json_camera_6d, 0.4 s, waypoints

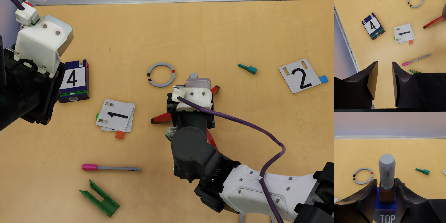R 53 -48 786, 5 -90 43, 99 0 -11, 31. L -196 -38 634, 23 -40 89, 90 44 -4, 25. Camera 854, -10 -43 -90
{"right": {"position": [0.053, -0.048, 0.786], "rotation": [-0.103, -0.429, -0.898, 0.994, -0.002, -0.113], "gripper": 0.031}, "left": {"position": [-0.196, -0.038, 0.634], "rotation": [0.373, -0.806, -0.461, 0.899, 0.436, -0.036], "gripper": 0.025}}

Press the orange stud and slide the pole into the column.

{"right": {"position": [0.053, -0.047, 0.787], "rotation": [-0.103, -0.427, -0.898, 0.994, -0.001, -0.113], "gripper": 0.028}, "left": {"position": [-0.196, -0.038, 0.634], "rotation": [0.371, -0.805, -0.463, 0.899, 0.436, -0.037], "gripper": 0.026}}
